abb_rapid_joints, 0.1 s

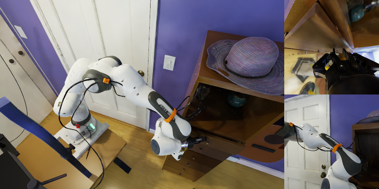R joints -59 35 -19 -103 113 136 -17, 729 284 -429, 52 73 -45, 53 13 84, 36. Camera 651 -211 404, -37 53 -76, 82 57 0
MoveAbsJ [-58.8,34.6,-19.3,-102.8,112.8,136.1,-16.9], vmax, fine, tool0;
g_MoveTo 36.0;

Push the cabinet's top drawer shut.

MoveAbsJ [-56.9,33.0,-18.5,-104.4,115.9,139.3,-19.3], vmax, fine, tool0;
g_MoveTo 36.3;
